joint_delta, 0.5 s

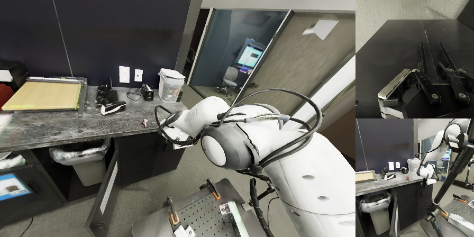R joints 19 56 -17 -97 60 168 -47, 718 -7 -111, 37 2 -93, -5 100 0, 40. Camera 183 355 565, 68 -47 -57, -39 -88 25

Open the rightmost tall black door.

R493607478637467462561460
